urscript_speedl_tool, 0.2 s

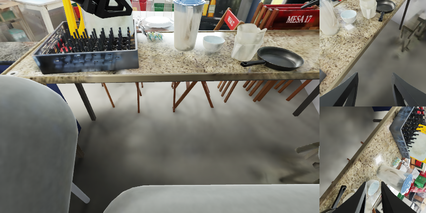R 332 81 424, -58 71 40, -59 -71 40, 19. L -87 102 434, 74 48 48, 54 0 -84, 44. Base. Camera 447, 0 71 71, 100 -1 0

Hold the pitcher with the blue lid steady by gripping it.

speedl(in_tool([0.000, 0.000, 0.000, 0.00, 0.00, 0.00]), a=5) # right
rq_move(199) # right
speedl(in_tool([0.000, 0.000, 0.000, 0.00, 0.00, 0.00]), a=5) # left
rq_move(126) # left
set_base([0.050, 0.005, 0.00])
